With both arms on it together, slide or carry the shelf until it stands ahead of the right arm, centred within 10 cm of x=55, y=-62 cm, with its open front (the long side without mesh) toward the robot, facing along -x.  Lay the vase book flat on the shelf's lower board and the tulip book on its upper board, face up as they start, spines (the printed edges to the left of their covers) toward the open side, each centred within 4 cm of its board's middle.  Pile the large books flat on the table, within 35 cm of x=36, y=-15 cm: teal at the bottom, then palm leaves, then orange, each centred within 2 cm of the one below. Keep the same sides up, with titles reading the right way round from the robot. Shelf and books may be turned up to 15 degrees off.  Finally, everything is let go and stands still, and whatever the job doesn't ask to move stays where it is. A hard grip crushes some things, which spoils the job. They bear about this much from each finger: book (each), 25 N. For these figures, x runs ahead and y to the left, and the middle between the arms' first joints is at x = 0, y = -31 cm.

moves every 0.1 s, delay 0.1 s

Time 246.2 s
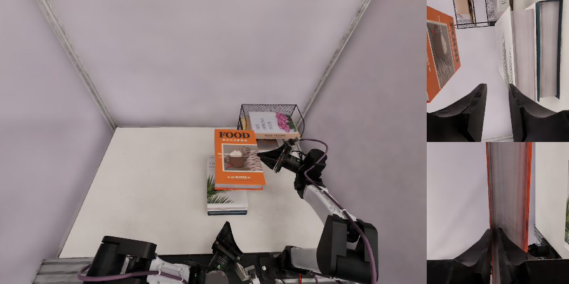C550 R547646356417501556499600497007 L522679298554515583492599488028

R489531500505499499500 L496502495500497501500
R488534500504499499500 L497502497
R488535500505499499500 L498502499
R489532500505499499500 L499502501
R490533500504500499500 L499502501
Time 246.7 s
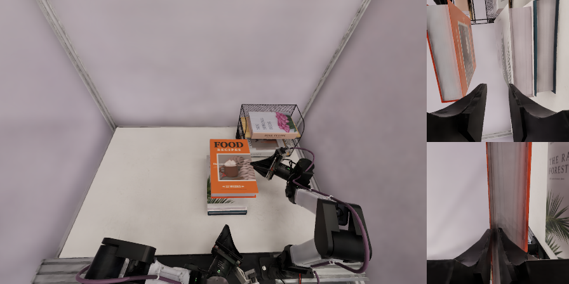C550 R543662355415501553499600496007 L521679296552515584492599487028

R492528500505501499500
R494524500506501499500 L499502501
R495521501505501498500
R496516502504501498500
R497512502504501498500
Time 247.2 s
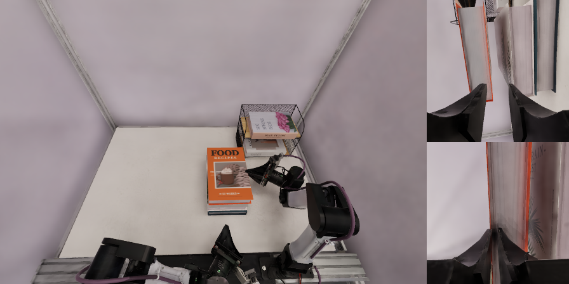C550 R541673355415502553500600496007 L521679296552515584492599487028

R497511501504501497500
R498512500503501497500
R498511500502501497500
R498511500502501497500
R498511500501501497500
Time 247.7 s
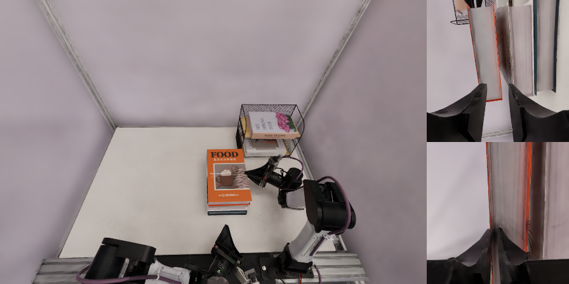C550 R541677355415503553501600497007 L521679296552515584492599487028

R498511500501501497500
R499510500
R499509500
R498507500
R498505500
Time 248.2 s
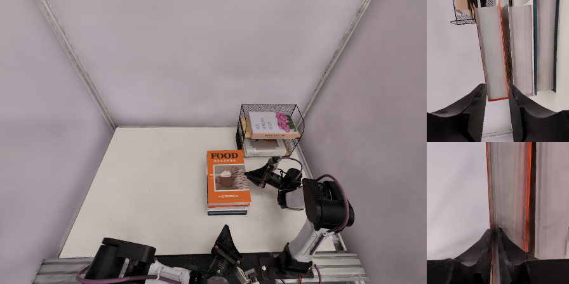C550 R541679355415504553503600498007 L521679296552515584492599487028

R498505500
R499504500
R499503500
R499502500
hold
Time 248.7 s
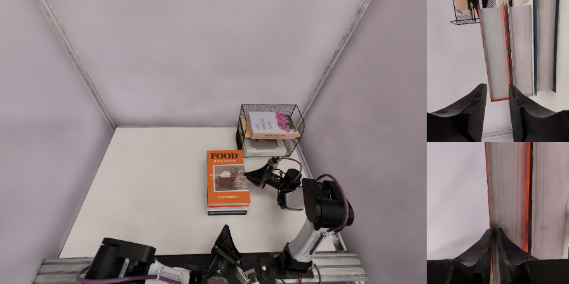C550 R541679355416504553504600498007 L521679296552515584492599487028

hold
hold
hold
R501500500499500500521
R500500500500500500521
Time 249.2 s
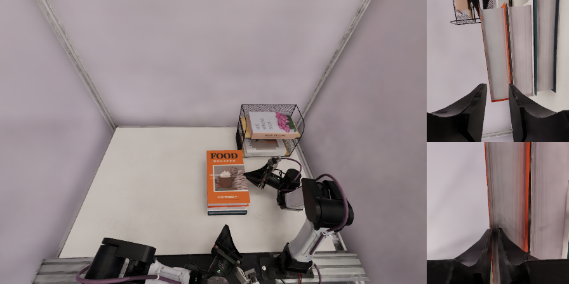C550 R541680355416504554504600498009 L521679296552515584492599487028

R500500500500500500518
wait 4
R502500500
R503500500
R512500500
R521499500
R526493499
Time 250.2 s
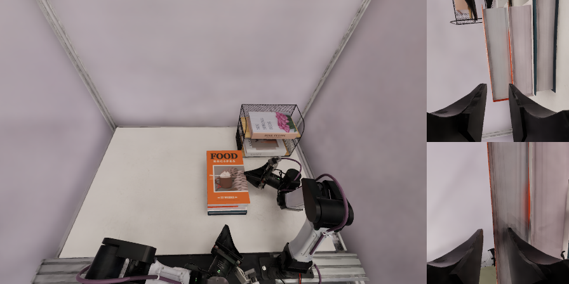C550 R542680355416504554504600498027 L521679296552515584492599487028

R528486499
R522474498500497500500
R517460499503496499500
R515451499504496499500
R515451499504496499500
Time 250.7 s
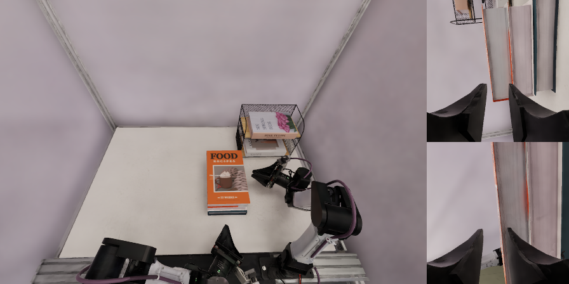C550 R551673356417505556504600497027 L521679296552515584492599487028

R515456498501496500500
R516458497499496500500
R512465497499497500500
R509470496500497500500
R505480495500497501500
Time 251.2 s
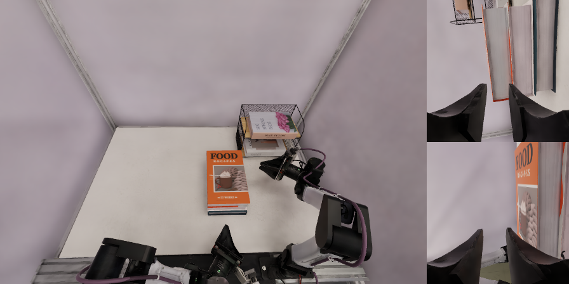C550 R556661357417505556505600498027 L521679296552515584492599487028

R503486496500497501500
R503487497501497500500
R502487498502497500500
R502486498503497500500
R502485498504498499500
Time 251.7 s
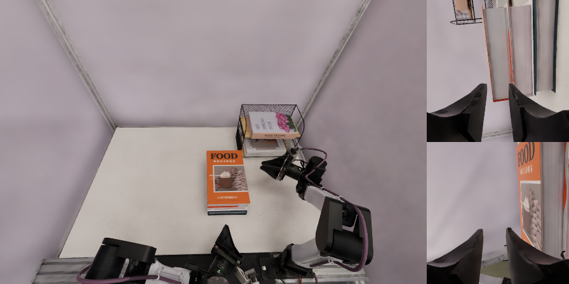C550 R556661356417506555503600495027 L521679296552515584492599487028

R502487498504498499500
R501490498503499499500
R500495498
hold
hold
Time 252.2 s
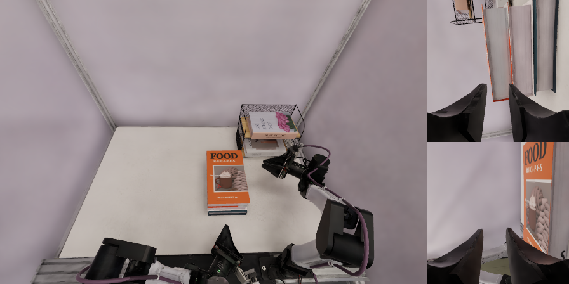C550 R557657355416504553504600498027 L521679296552515584492599487028

hold
hold
hold
hold
hold
